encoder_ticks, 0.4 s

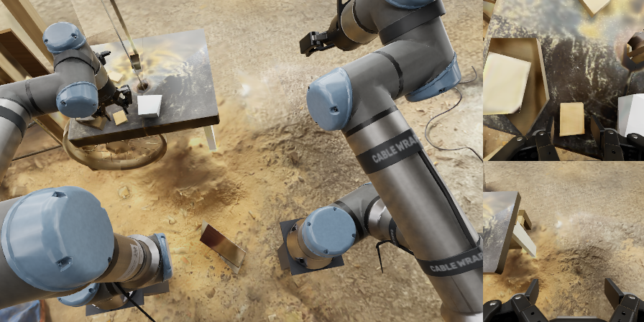R joints -72 -54 -112 -76 83 16, 380 -350 924, 47 1 -88, 0 -100 -1, 87. L joints -84 -88 -116 -64 91 -11, 465 221 682, 4 2 -100, 29 -96 -1, 52. Camera -88 -70 1455, 39 -7 -92, -18 -98 0
1232,1429,769,1179,2988,2232,87,1093,1048,725,1323,3084,1927,52

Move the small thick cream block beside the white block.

1232,1429,769,1179,2988,2232,87,1187,1084,830,1187,3058,2100,76
